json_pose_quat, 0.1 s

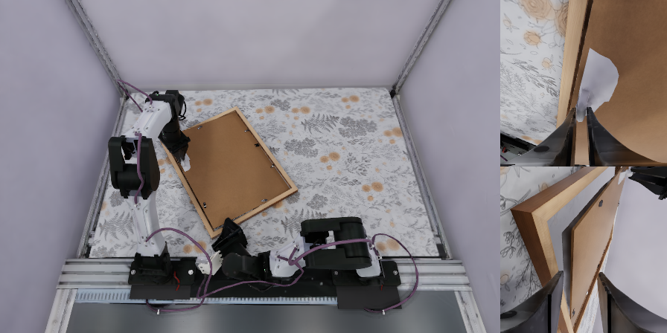R 132 109 57, 72 60 -35, 32 15 93, 35. L 376 288 73, -2 17 -99, 66 -73 -14, 9. Camera -158 19 959, 49 2 -87, 1 -100 -2
{"right": {"position": [0.132, 0.109, 0.057], "rotation": [0.219, 0.382, 0.726, 0.528], "gripper": 0.035}, "left": {"position": [0.376, 0.288, 0.073], "rotation": [0.082, -0.931, -0.355, -0.019], "gripper": 0.009}}

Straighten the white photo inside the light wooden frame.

{"right": {"position": [0.143, 0.124, 0.057], "rotation": [0.211, 0.383, 0.725, 0.531]}, "left": {"rotation": [0.082, -0.931, -0.356, -0.019], "gripper": 0.000}}
